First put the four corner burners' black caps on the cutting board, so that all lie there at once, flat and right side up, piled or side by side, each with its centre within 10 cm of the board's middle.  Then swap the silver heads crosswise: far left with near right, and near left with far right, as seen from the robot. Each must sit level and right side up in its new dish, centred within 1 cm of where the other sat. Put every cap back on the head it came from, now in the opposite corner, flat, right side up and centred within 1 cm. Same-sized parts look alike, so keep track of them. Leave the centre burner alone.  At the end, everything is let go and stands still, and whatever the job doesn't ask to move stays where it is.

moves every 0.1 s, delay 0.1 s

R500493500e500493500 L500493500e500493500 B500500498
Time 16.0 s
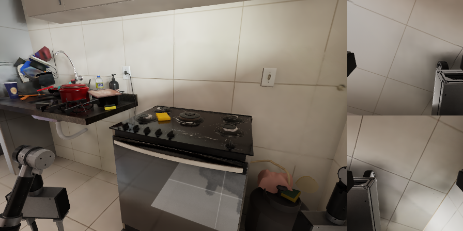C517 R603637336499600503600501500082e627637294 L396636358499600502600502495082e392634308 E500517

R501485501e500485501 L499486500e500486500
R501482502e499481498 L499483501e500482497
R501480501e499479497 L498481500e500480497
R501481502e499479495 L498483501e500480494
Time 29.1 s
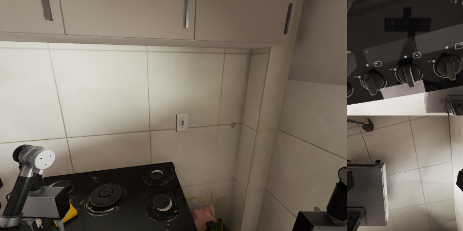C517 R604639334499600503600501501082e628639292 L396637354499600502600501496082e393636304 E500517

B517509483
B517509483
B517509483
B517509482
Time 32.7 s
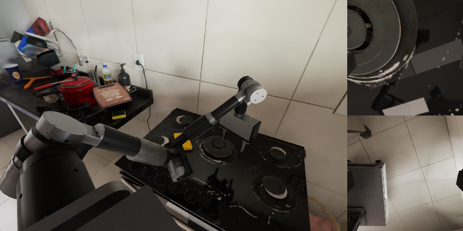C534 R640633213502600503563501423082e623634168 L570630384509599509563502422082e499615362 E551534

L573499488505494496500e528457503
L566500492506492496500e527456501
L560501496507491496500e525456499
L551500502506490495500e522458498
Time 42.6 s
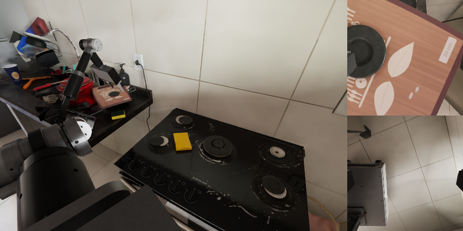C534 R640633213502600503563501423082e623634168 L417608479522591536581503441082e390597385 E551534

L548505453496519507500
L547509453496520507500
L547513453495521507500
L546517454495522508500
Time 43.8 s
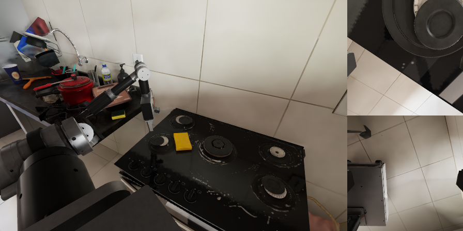C534 R640633213502600503563501423082e623634168 L473633420507600501507501400082e400605386 E551534

L517525483499503500500e510519493
L508520491
L502515497
L500507500
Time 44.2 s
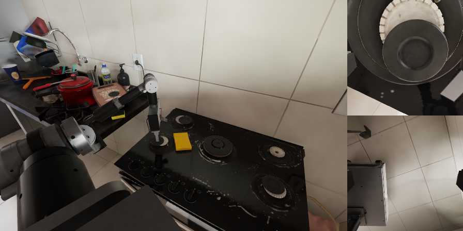C534 R640633213502600503563501423082e623634168 L479642414507600500503500400082e403611385 E551534

hold
hold
hold
L499505496
L497511492
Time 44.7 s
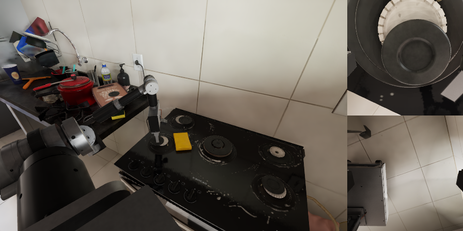C534 R640633213502600503563501423082e623634168 L479644414507600500503500400082e403612384 E551534

L498513493
L499512497
L499509499
L500507500
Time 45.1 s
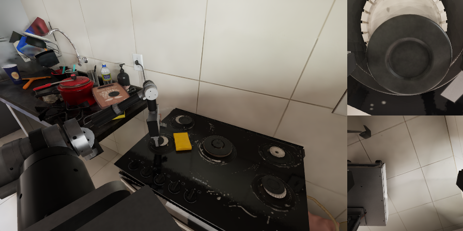C534 R640633213502600503563501423082e623634168 L479649412507600500503500400082e401614382 E551534

L500504500500500500473
L500502499500500500473e504505497
L500500500500500500487e504505498
L501499500500500500487
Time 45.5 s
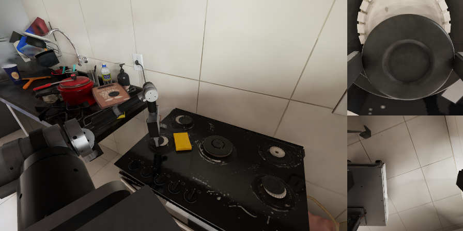C534 R640633213502600503563501423082e623634168 L479650412507600501503500400069e401616380 E551534

L500500500500500500487
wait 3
L500495500
L500490500
L498479502
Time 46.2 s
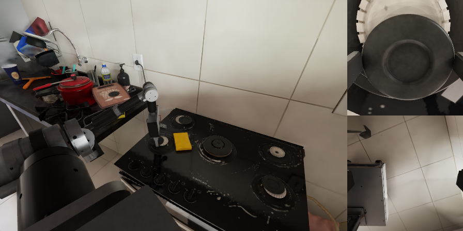C534 R640633213502600503563501423082e623634168 L478650412507600500503500400069e402616381 E551534

L497469504501499500490
L485462518501495500490
L474459529501491500490
L465460538501486499490e497485507
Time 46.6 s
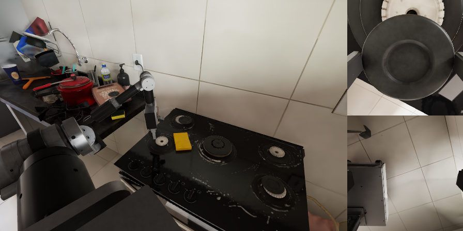C534 R640633213502600503563501423082e623634168 L475640414506600500505499400069e402612384 E551534

L460464542501484499490e496486505
L458467543501481499490
L457467544501480499490
L456470545501478499490
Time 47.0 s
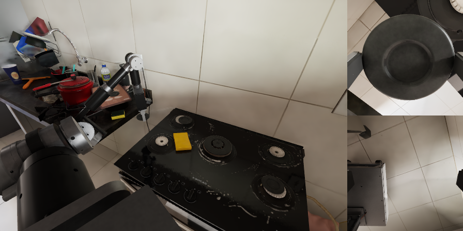C534 R640633213502600503563501423082e623634168 L457623434507600503532500405069e399603387 E551534

L455472545501477499490
L454476546501477499490
L454479546501478499490
L452485546500479499490
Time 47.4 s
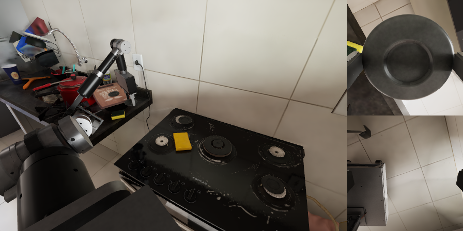C534 R640633213502600503563501423082e623634168 L438613454506600506561501421069e396593390 E551534

L451490547500479499490e498471508
L451494547500481500490e500469509
L452497547500483500490
L457503541500487500490
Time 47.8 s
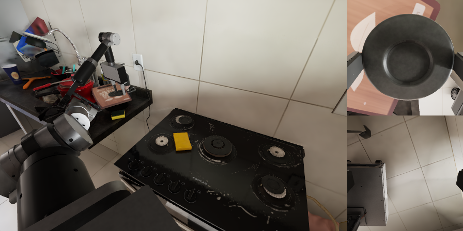C534 R640633213502600503563501423082e623634168 L418610474505599509582501442069e395580394 E551534

L462508535500491500490
L476515522500495500490
L488520511
L496520504
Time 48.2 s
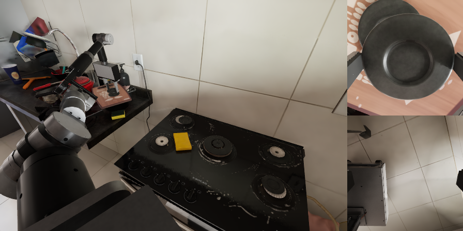C534 R640633213502600503563501423082e623634168 L405614488504599510588501452069e396569396 E551534

L500516500
L500511499
L500509499
L501505499500500500514
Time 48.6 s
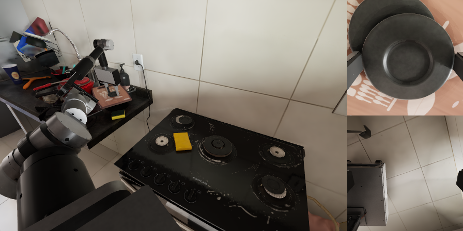C534 R640633213502600503563501423082e623634168 L404621488504599510588501452069e396572396 E551534

L501502499500500500514
L500501500500500500506
hold
hold
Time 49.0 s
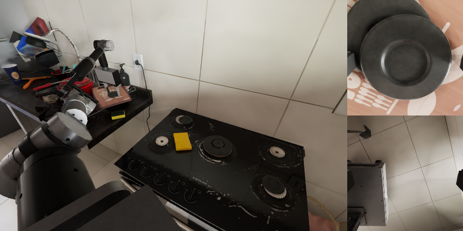C534 R640633213502600503563501423082e623634168 L404621488504599511588501452082e396573396 E551534

hold
L501494499
L500487500
L503478498
L507471495
L522475487
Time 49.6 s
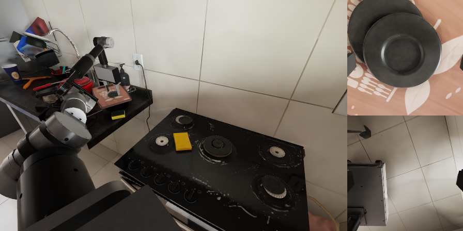C534 R640633213502600503563501423082e623634168 L405616487504599509588501452082e396571396 E551534

L534481479
L545491470
L552497465499501500500
L555502463
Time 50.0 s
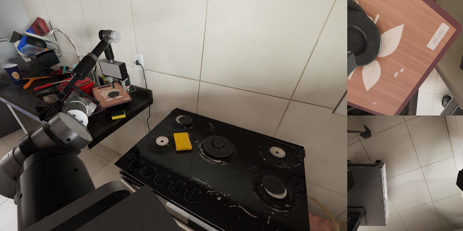C534 R640633213502600503563501423082e623634168 L418608479504599510588501453082e395575395 E551534

L556503463
L557505463500502500500
L556505463
L556506463499502501500
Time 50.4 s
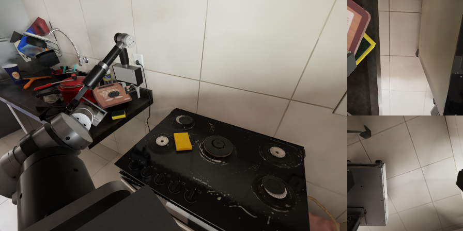C534 R640633213502600503563501423082e623634168 L444610461504600509588501452082e402588395 E551534

L557507463e531520504
L557507463e535521504
L558507463499502500500
L557508463
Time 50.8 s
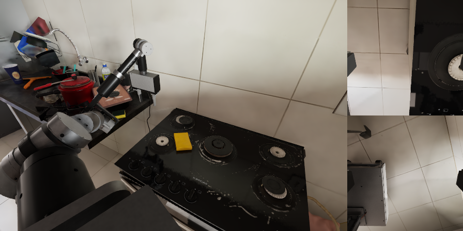C534 R640633213502600503563501423082e623634168 L467613444502600507587501451082e414596396 E551534

L557509463499502500500
L557509463
L557508463499502500500
L557508462
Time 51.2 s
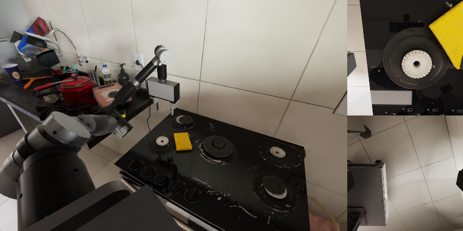C534 R640633213502600503563501423082e623634168 L491617429502600505586501450082e430602397 E551534

L557508462499502500500
L557509462498502500500
L557509462
L557508462499502501500
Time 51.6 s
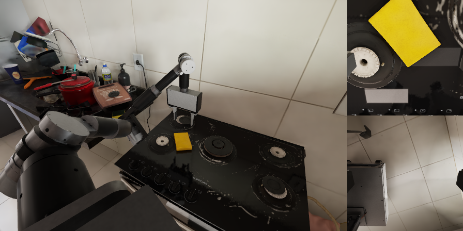C534 R640633213502600503563501423082e623634168 L514621412502600504586500448082e450606394 E551534

L557508462
L557508461
L556508461499502500500
L556508461
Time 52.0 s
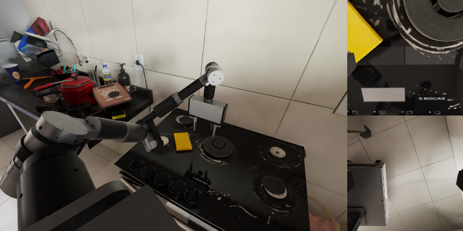C534 R640633213502600503563501423082e623634168 L537625396500600503585501447082e470608388 E551534

L556508462499501501500
L556508461
L557508461499502500500
L556508461
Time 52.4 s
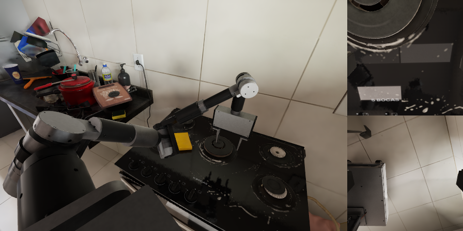C534 R640633213502600503563501423082e623634168 L561629380500600501584501446082e489606379 E551534

L555508462
L556508462499501501500
L556507461
L550509465
